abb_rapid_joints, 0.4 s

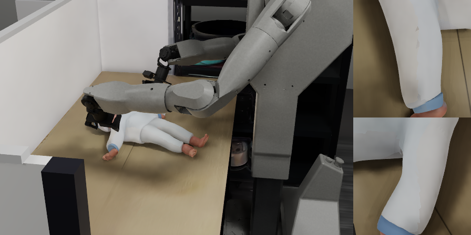R joints -11 -37 29 98 1 -47 47, 545 -159 120, 28 45 -85, 85 -53 0, 89. L joints 40 30 -43 -60 -11 0 79, 667 184 125, -7 -52 -85, -99 15 -1, 89. Torso joints -240. Base. Camera 136 1895 1010, 13 -89 -43, -99 -14 0
T_ROB_R: MoveAbsJ [-10.9,-37.3,29.1,98.2,1.2,-46.6,47.0], vmax, fine, tool0;
T_ROB_R: g_MoveTo 89.2;
T_ROB_L: MoveAbsJ [40.0,30.3,-42.6,-59.8,-11.2,0.4,78.9], vmax, fine, tool0;
T_ROB_L: g_MoveTo 89.2;
Set_torso [-240.0];
Set_base [0.0,0.0,0.0];

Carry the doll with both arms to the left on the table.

T_ROB_R: MoveAbsJ [-13.6,-31.9,33.2,89.2,3.9,-44.3,44.2], vmax, fine, tool0;
T_ROB_L: MoveAbsJ [38.4,25.5,-45.7,-56.5,-14.6,1.0,73.6], vmax, fine, tool0;
Set_base [-0.3,-0.1,0.0];
